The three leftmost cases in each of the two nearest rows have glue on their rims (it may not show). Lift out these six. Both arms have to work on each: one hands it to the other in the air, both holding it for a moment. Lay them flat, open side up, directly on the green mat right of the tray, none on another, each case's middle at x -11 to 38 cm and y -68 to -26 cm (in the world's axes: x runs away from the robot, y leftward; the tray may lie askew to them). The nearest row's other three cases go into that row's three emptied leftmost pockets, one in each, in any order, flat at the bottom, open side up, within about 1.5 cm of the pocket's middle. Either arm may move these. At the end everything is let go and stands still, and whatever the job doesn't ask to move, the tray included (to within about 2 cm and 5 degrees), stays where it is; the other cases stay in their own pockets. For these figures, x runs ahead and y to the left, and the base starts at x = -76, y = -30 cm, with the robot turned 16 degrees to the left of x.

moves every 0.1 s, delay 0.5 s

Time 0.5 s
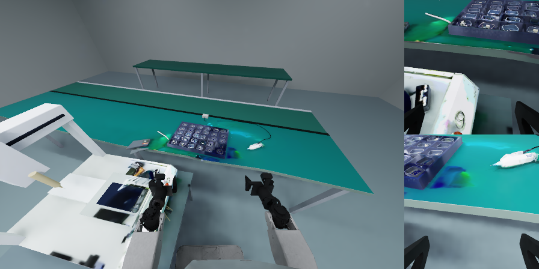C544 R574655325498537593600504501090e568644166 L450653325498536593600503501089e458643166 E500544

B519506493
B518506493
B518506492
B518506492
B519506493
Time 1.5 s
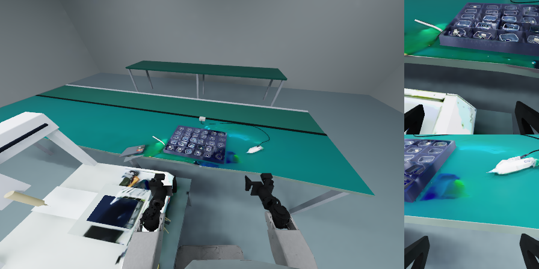C544 R575656325498537593600504501090e569644166 L451654325498536593600503501089e459644165 E500544

B519506493
B518506493
B518506493
B518506493
B519507493
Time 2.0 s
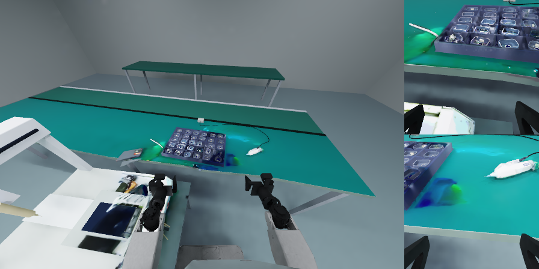C544 R576659326497537593600504502090e571647168 L452657325497536593600503502089e461647166 E500544

B519507492
B519507492
B519506493
B519506493
B519506493
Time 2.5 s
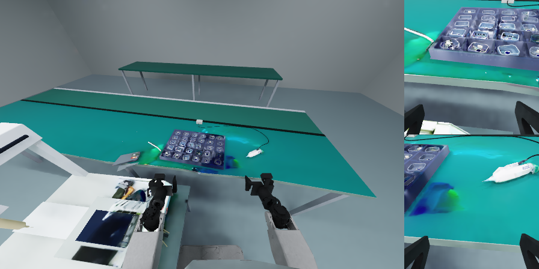C545 R574657323498537593600504501090e569646164 L451656322498536593600503501089e458646163 E500544

B518506493
B518506493
B518506493
B519506493
B519506493
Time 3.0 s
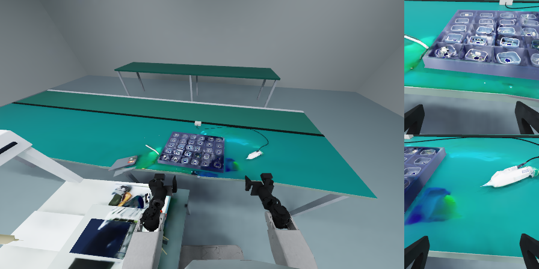C545 R573657326497537593600504502090e569646167 L450655325497536593600503502089e458645165 E500544

B519506493
B519506493
B518506492
B518506492
B518506493
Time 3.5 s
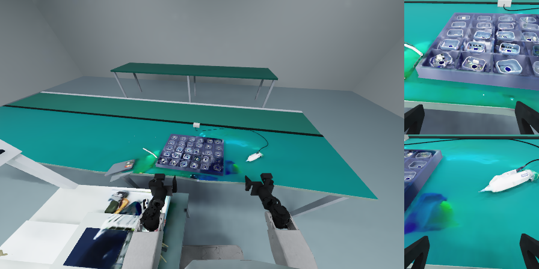C545 R574657325499537593600504500090e567646166 L450655326499536593600503500089e456645166 E500544

B519507493
B519507493
B519507493
B514505495
B509503497
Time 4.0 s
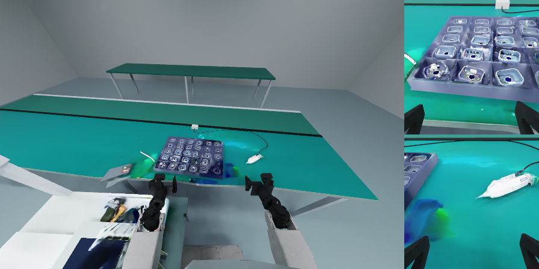C545 R574657326497537593600504501090e569646167 L450655325498536593600503501089e458645166 E500544

hold
hold
hold
hold
L495501505494505503500
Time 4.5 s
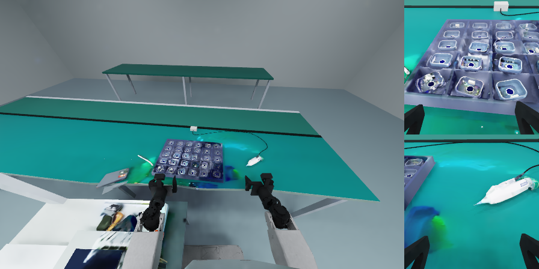C544 R574657326496537593600504502090e570646167 L450655324497536593600503502089e460645164 E500544

L490501510488510505500
L484497516487512508500
L483492519489513509500
L487495516488513508500
L486499515486513507500
L484498516486513508500e432489543
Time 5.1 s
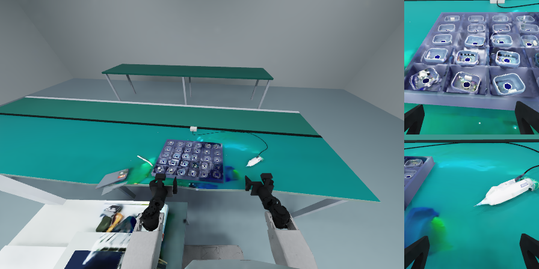C544 R573655324497537593600504502090e570643166 L450655322501543590600504497089e455643165 E500544

L483497517486514509500e408470548
L484498517485515509460e358426564
Re500501500 L480500517482517510460e348404577
Re500503501 L475502518477519512460e343383593
L468504520473522515465e343362608
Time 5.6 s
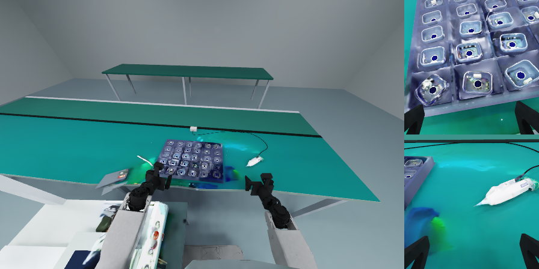C544 R573655324497537593600504502090e570643166 L444655328513562577596512474089e428643180 E500544

R500503500 L459500523470524518481e349343622
L449499525466525521494e357326632
L437501525463526523500e369314639
Re500501500 L427501521466521523500e384323623
R499498500e500504500 L418503516468516523500e395333607
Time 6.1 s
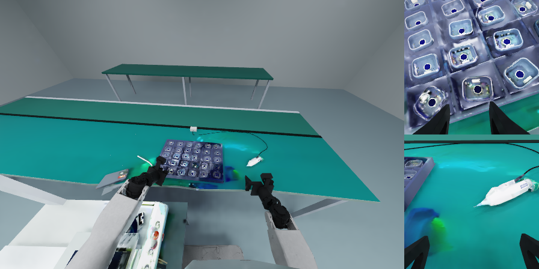C544 R573655324497537593600504502090e570643166 L445655332522570568591511459032e405635193 E500544

R499500500 L410505512470512522500e405340591
R500503500 L403504508472508522500e414347577
L398502507475505521500e422355564
L397501505478502520500e430364553
L397500504480499518500e438375542
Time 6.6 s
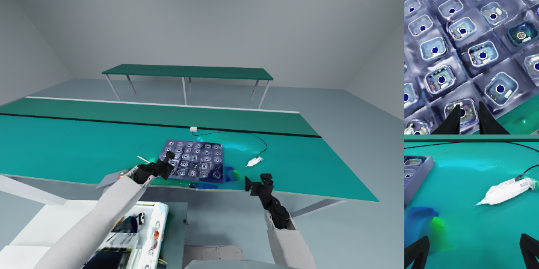C544 R573655324497537593600504502090e570643166 L455654338532576557580510441018e387623211 E500544

L400499503482497516500e446386533
L405497502485496515500e453397525
L411496502487495513500e459409518
L420495502490494511500e466421512
L429493503492494509500e472432508
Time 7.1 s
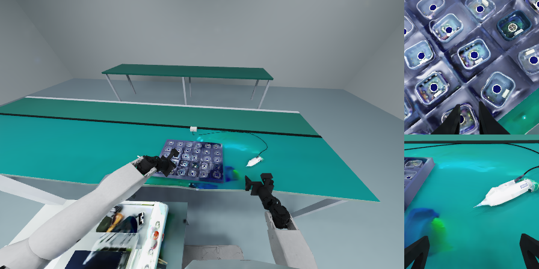C544 R573654324497537593600504502090e570643166 L457655340533583545572509431018e377608226 E500544

L435493508489499510500e481445516
L442496513485505511500e489448530
L449500517481510512500e496451544
L456506515483510511500e500459543
L460510514484509511500e502465540
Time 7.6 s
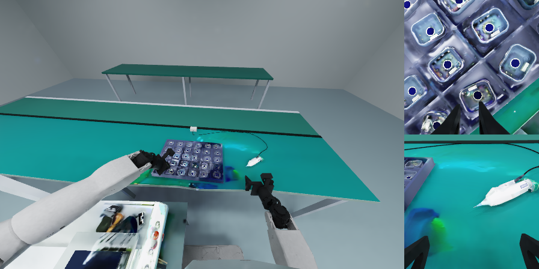C544 R573654324497537593600504502090e570643166 L446657339526590535570508429018e369593234 E500544

L463511514486508510500e503470537
L466511514488507509500e504474533
L472511513490506507500e504478530
L477510512492505506500e504482526
L482509512494504505500e504486522
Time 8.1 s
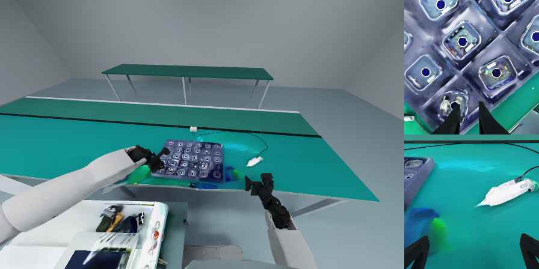C544 R573655324497537593600504502090e570643166 L437658340522594525566505425018e366583239 E500544

L488507512496503504500e504491518
L494502511
L500497509
L502497504
hold
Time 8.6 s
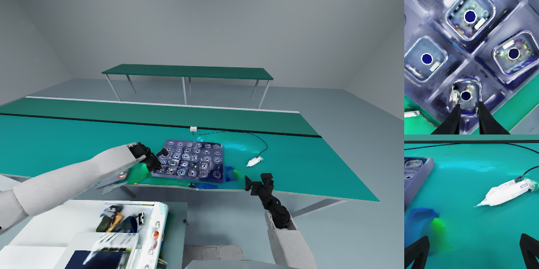C544 R573655324497537593600504502090e570643165 L430664341517598513561500421018e366577246 E500544

hold
hold
L501502499
L501503498
L502506499
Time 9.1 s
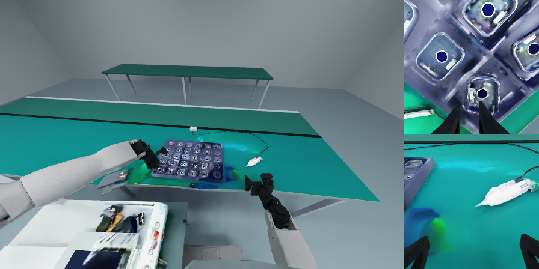C544 R573655324497537593600504502090e570643165 L427664344514598510560500420018e367575250 E500544

L501509499
L501509498
L499509499e500498503
L498509500e500497503
L499505502
L499506503
L500509500
L499510499
L499506499
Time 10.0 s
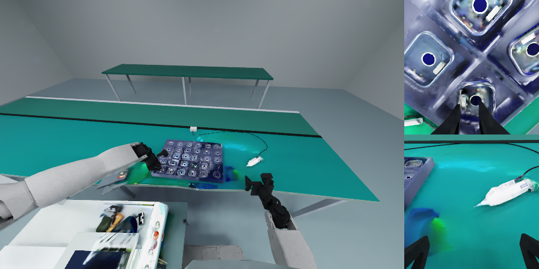C544 R573655324497537593600504502090e570643165 L428668342515598510559499419018e368576250 E500544

L499503499
hold
hold
hold
hold
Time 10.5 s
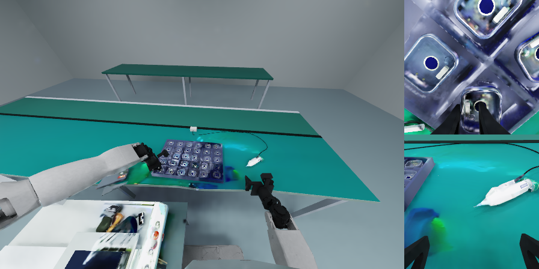C544 R573655324497537593600504502090e570643165 L428670343514598510559500419018e368576252 E500544

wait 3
R489499502500494500500 L498501502500500500482
R478498503500489499500 L497501504500500500482
R473498504500486499500 L500500502500500499494
R474497506500487499500 L503500502
R475497506500487499479 L503496502
R474497506500486499479 L503492502
R475498505500486499489 L502488502
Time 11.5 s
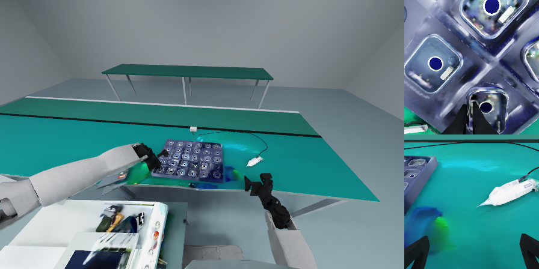C544 R570655324492537592600504507090e571643166 L427670344514598512559501420004e368576252 E500544

R475498505501487498500 L501485502
R476498505501488499500 L507475502500498500498
R478498505500488499500 L510466502500495501498
R485498505500491499500 L511470501500496500498
R486498504501492499500 L521476503501496501498e502466520
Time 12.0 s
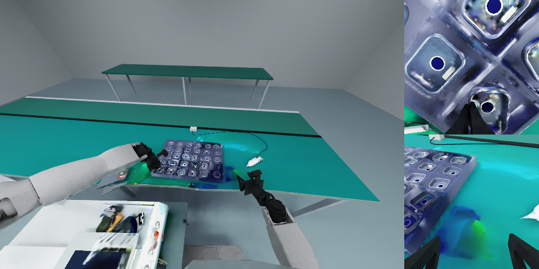C544 R556653326470538588595503531067e582645171 L428670344515598511559500420002e368575252 E500544

R485499503500492499500 L532479505502494501498e507464528
R482500503500491499500 L544480505502493500498e511467532
R490499504501495499500 L542483504501495500498e511475529
R490498504501495500500 L548484502501495500498e516476532
R486499503500493500500 L549486503501495501498e517484530
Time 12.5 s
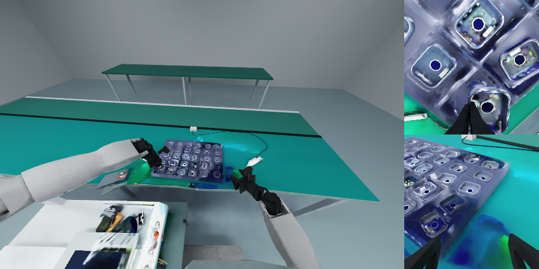C544 R546652328454538581587502549067e591646178 L431662344515598510562498422002e368570254 E500544

R482497502499491499500 L549486501500497500498
R491495503500494499500 L531491500
R491494505501494499500 L527496498499498501498
R486497504501493500500 L530497499499495502498
R482498503500491500500 L540496497498496500498
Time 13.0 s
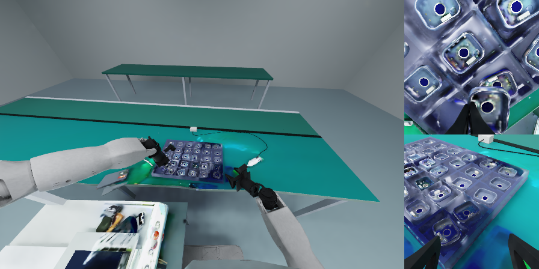C544 R538652329445538575581502559067e595647184 L444658345513598513571500429002e371563262 E500544

R489497504500494500500 L533496497
R491496505501494499500 L531496498500498500498
R487498505501493499500 L532497498500495501498
R483500505500491499500 L539499495499496499498e518524512
R490497506501495500500 L532498497e513524506
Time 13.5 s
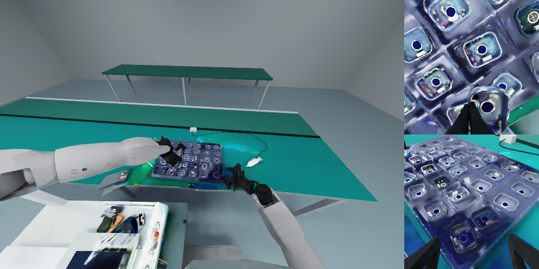C544 R537656326437539567574502568067e602649187 L466660343512598514576500435002e382566271 E500544

R491496507501495500500 L530500495500497500498e514522508
R487498506501493500500 L532504491498495501498
R485501506500492499500 L539502492498496499498
R490497507501495499500 L534498497
R493496508501497500500 L525495501501499499498
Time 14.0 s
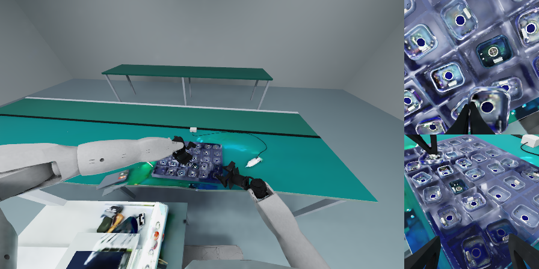C544 R530655328430539559565502576067e604650195 L483657344512598515579500439002e390569280 E500544

R492499505500497500500 L519496503501497500498
R492501504500497500500 L518496502
R493500504501497500500 L517496501501499500498
R494500504501497500500 L515495501
R496498504 L511496502501499500498
